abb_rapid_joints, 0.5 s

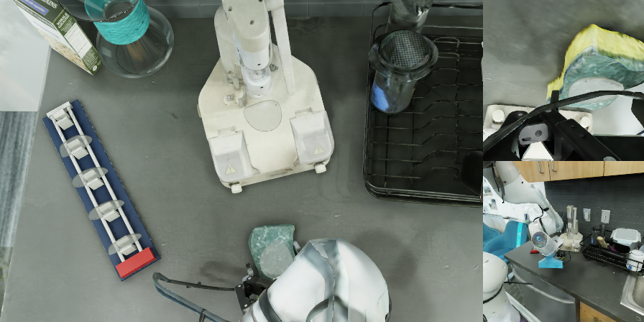R joints 8 -1 -6 -155 133 159 -154, 444 31 34, 60 29 -74, -44 90 0, 76. Camera 323 -10 888, 31 11 -95, 3 -99 -10
MoveAbsJ [8.4,-1.0,-6.0,-155.4,133.3,158.6,-153.9], vmax, fine, tool0;
g_MoveTo 75.6;

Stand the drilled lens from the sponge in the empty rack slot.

MoveAbsJ [8.4,-0.9,-6.2,-155.4,133.7,158.4,-154.4], vmax, fine, tool0;
g_MoveTo 60.3;
